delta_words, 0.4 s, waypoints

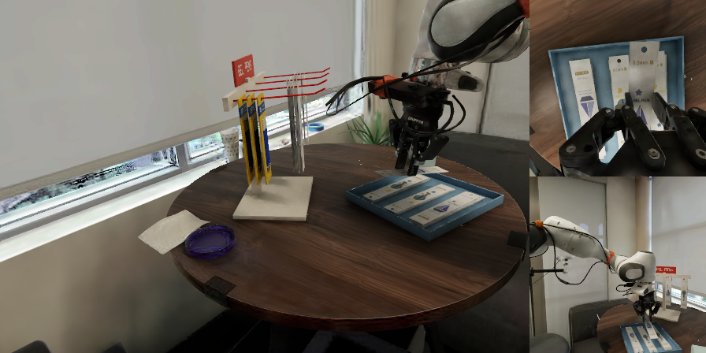R 273 301 685, -19 98 -1, -39 -6 92, 32. Camera 386, -4 39 92, 100 9 0

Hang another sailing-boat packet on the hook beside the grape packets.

R left 26 up 85 away 35 tipnear 5 cw 13 tipleft 27 close 32
